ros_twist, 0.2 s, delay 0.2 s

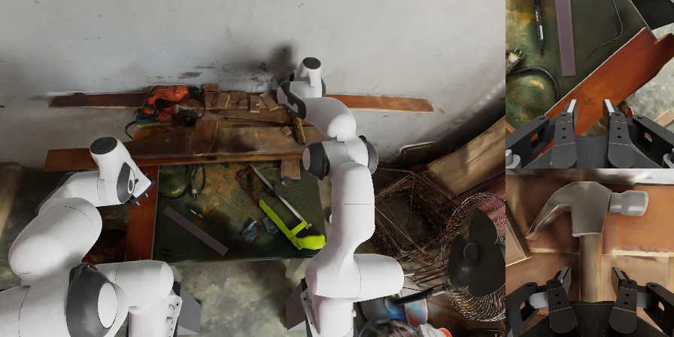R 825 -273 75, 19 4 -98, 6 -100 -3, 49. L 320 349 192, 1 0 -100, -78 63 0, 31. Camera -168 -15 1196, 51 -3 -86, -4 -100 2

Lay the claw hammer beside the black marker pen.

right_twist: {linear: {x: 0.002, y: 0.000, z: 0.001}, angular: {x: 0.00, y: 0.00, z: 0.00}}
right_gripper: {position: 0.049}
left_twist: {linear: {x: 0.000, y: 0.000, z: 0.000}, angular: {x: 0.00, y: 0.00, z: 0.00}}
left_gripper: {position: 0.031}
